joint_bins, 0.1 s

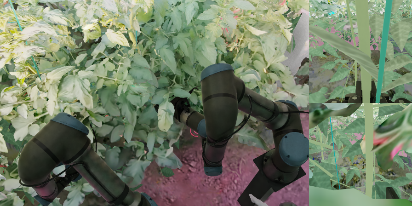R joints -27 -138 -135 66 47 20, 518 -71 679, 92 25 -31, 26 -97 0, 55. L joints -66 -138 -124 60 58 15, 674 372 691, 93 -19 -30, -21 -98 -4, 11. Camera -238 353 2193, 43 -23 -88, -47 -88 0

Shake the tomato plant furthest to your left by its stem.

128 128 128 128 128 128 159 131 129 119 135 125 129 0
